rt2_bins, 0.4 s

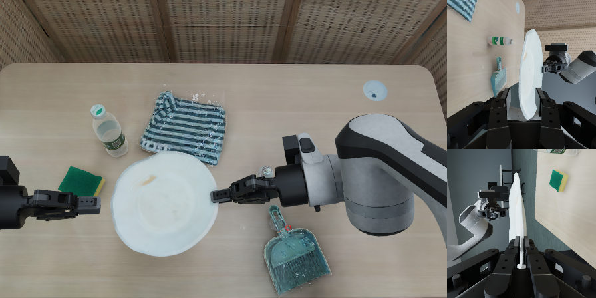R 334 -83 283, -2 97 -24, -2 -24 -97, 5. L 337 161 288, 0 -95 -31, 1 -31 95, 34. Camera 186 -66 896, 37 -4 -93, -9 -100 1

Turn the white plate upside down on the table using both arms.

0 128 128 128 126 127 128 255 129 114 123 128 128 128 170
